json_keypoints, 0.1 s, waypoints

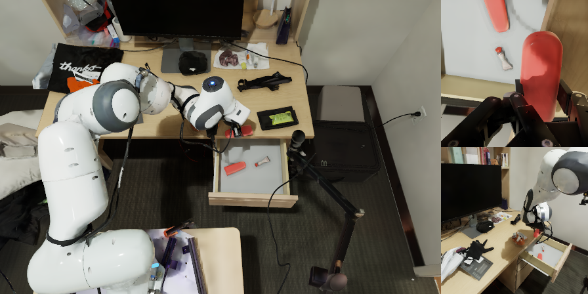R 532 -374 41, 3 -30 -95, 99 13 -1, 41. Camera -67 -272 1080, 45 -2 -89, -4 -100 0
{"arm": {"points": [528.1, -337.8, 154.9, 501.6, -378.2, 40.9, 561.9, -370.5, 40.4]}}

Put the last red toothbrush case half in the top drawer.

{"arm": {"points": [492.2, -327.1, 153.0, 484.7, -362.5, 38.1, 506.0, -360.3, 38.0]}}
